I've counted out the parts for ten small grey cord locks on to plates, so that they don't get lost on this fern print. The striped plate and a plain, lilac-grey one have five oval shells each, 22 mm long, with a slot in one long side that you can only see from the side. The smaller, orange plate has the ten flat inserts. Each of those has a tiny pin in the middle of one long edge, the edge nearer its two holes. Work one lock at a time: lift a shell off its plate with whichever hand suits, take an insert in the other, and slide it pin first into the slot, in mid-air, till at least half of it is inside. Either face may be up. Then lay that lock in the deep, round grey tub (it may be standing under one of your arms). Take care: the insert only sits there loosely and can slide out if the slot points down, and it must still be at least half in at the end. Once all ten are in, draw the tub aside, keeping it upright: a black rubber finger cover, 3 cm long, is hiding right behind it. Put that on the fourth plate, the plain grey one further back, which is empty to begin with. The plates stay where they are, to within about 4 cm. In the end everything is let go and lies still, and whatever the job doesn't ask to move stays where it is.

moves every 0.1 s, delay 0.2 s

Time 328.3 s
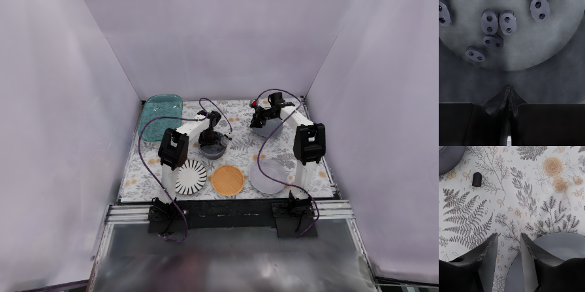C559 R538706411421557522528502596027 L471725385498600498491498400000

L487501502500499505500
L487501502500499505500
L488501502500499504500
L491501501500499503500
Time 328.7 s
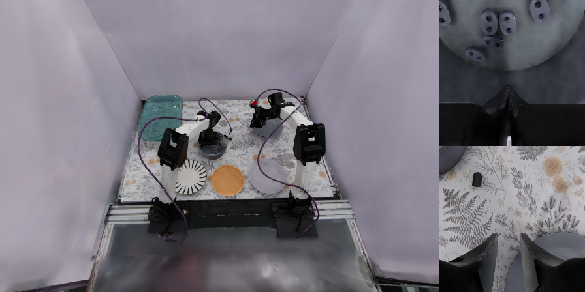C559 R538706411421557522528502596027 L471725385498600499491499400000

L495502500
L498502498
L500502498
L500502498
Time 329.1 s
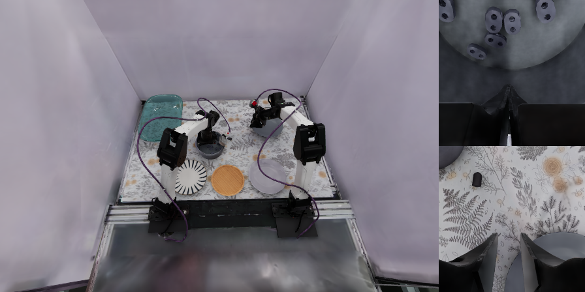C559 R538706411421557522528502596027 L468725386495600500492500400000

L501501498
L501501498
L501501498
L501501498
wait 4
L509497499
L517494498
L521489497499499499500
L522485497498498498500
R491510505500502500512 L521485498498496493500
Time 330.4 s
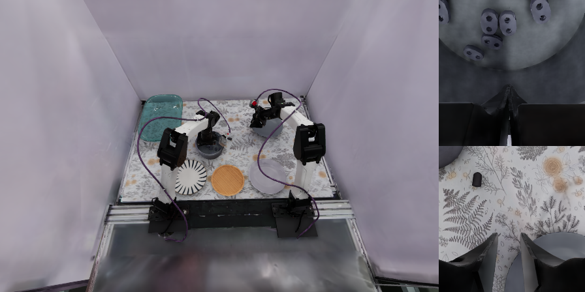C559 R538706411421557522528502596027 L468725385494600499492499400000

R482519510500503500512 L519487497497494488500
R473529514500504499508 L518487495497492482500
R468540515498505498500 L517481497499490477500
R467543509498507497500 L514476498501488475540
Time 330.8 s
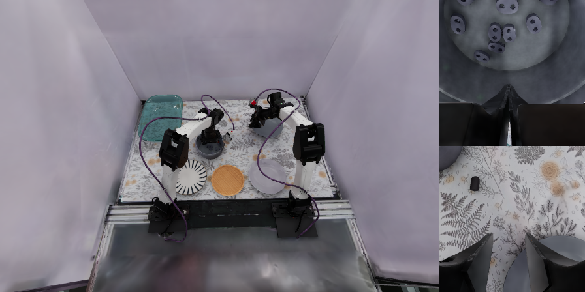C559 R536707412420556523528501596039 L475720384499600499491499400000

R468539504499508497500 L512473498502488475540
R472531501501509497500 L513477500502490477533
R471524498502508498500 L513481499502492478500
R470522494502508498500 L511483498501492478500
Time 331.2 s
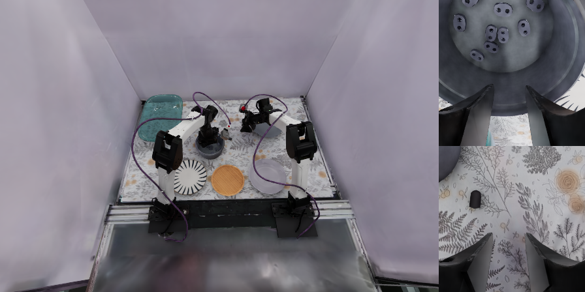C559 R524718412421558521529504596039 L475714382517599499500499400039

R474520492502507498500 L509484498502492480500
R475516490502507498500 L508481500503492480500
R479510492504507498500 L507482500503493480500
R482506494504507499500 L507484500503493481500
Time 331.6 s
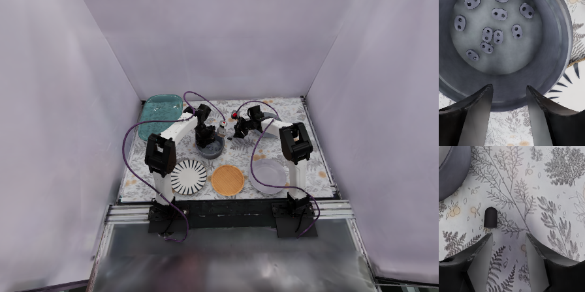C559 R515725406422559522531505595039 L475711379531595500507498400040

R486501496505506499500 L506486501502494483500
R491496503505506500500 L506486501503494484500
R495494508505506500500 L505487501503495485500
R498494508505505499500 L503488500503495486500
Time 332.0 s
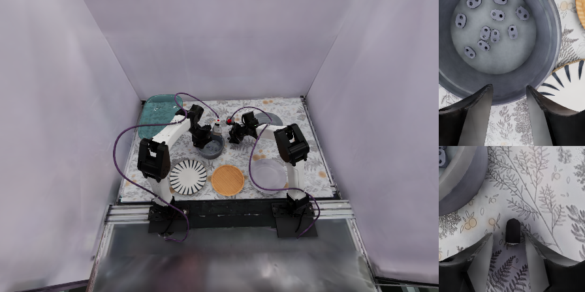C559 R509730401423560522532506595039 L474708377542591504513498401040

R499496508504505499500 L503487502503495486500
R499497506504504499500 L504488503503495487500
R498499506504504499500 L506490504502496489500
R497501506503504499500 L508491505502497491500
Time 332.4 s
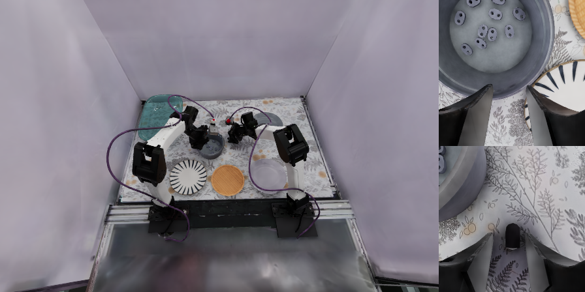C559 R508730402423559525534504594039 L472707375548587506517498401040

R497503505503503499500 L509492506502498492500
R498504505502503499500 L508493506502499493500
R499505505502503499500 L508493506502499494500
R500505505502504499500 L507492506502499494500
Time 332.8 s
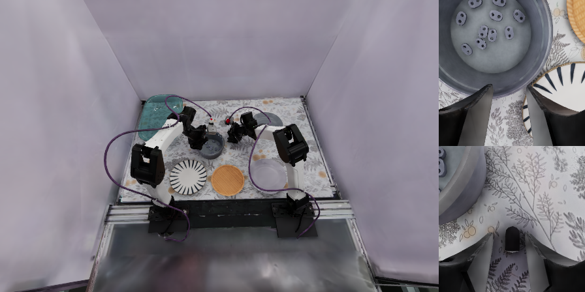C559 R507729402423559525534504594039 L472706375551586508518498402040

R500505505502504499500 L506493505502499495500
R500506504502504498500 L504494504501499496500
R501506503501503498500 L503496503
R501506502501503498500 L502498502
